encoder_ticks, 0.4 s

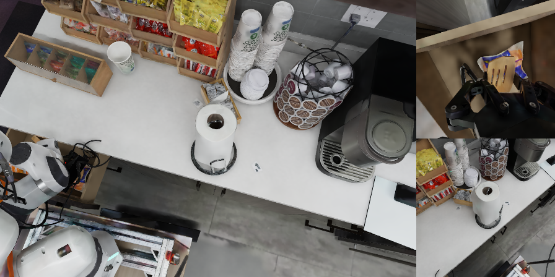R joints 45 38 -3 -156 -8 195 -23, 243 239 74, 1 1 -100, -96 29 0, 57. Camera 199 -334 1177, 27 6 -96, 23 -97 0
2563,2479,2015,277,1961,4267,1784,57

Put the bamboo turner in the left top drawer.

2556,2501,2020,286,1962,4290,1789,17
